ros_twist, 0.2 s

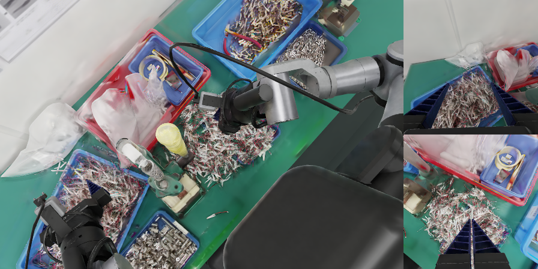R 319 -186 99, 38 29 -88, 56 -83 -3, 6. L 431 220 216, 78 -12 -61, -17 -99 -2, 103. Camera 197 8 1007, 13 -14 -98, -74 -67 0

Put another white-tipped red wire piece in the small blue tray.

right_twist: {linear: {x: 0.134, y: -0.017, z: 0.013}, angular: {x: 0.03, y: 0.05, z: -0.37}}
right_gripper: {position: 0.000}
left_twist: {linear: {x: 0.000, y: 0.000, z: 0.000}, angular: {x: 0.00, y: 0.00, z: 0.00}}
left_gripper: {position: 0.103}
